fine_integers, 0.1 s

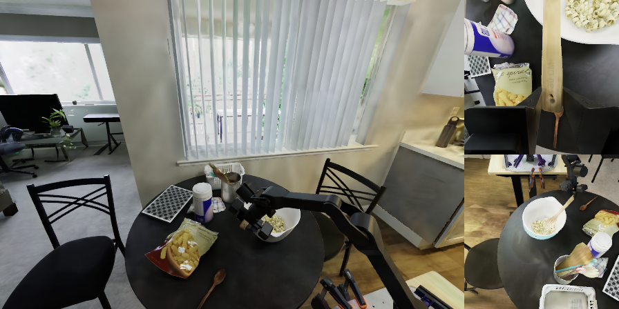R 466 306 210, 46 17 -87, -62 -64 -45, 20. Camera -83 519 810, 87 -25 -42, -27 -96 1
46591,30553,20979,-25102,10960,-5153,2042

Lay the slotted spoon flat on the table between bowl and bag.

44219,32422,17814,-27049,5873,-7067,0
